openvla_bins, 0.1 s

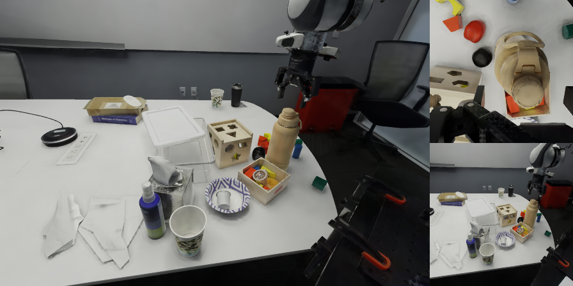R 258 -136 663, -4 83 56, 54 49 -68, 88. Camera 530, 4 -83 -56

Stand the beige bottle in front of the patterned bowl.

128 132 130 128 128 128 255
